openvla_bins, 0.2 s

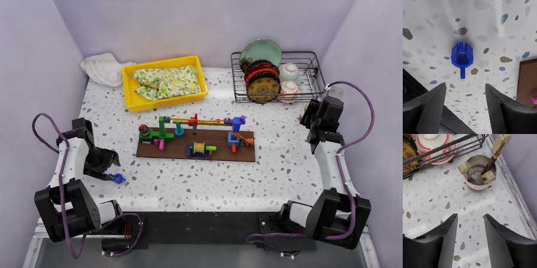R 415 -64 939, 31 -45 84, 93 33 -17, 35. L -328 139 935, -1 47 88, 29 -84 45, 53. Camera 966, 1 -49 -87

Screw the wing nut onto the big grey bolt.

128 128 128 128 128 128 109 127 129 130 128 128 128 161
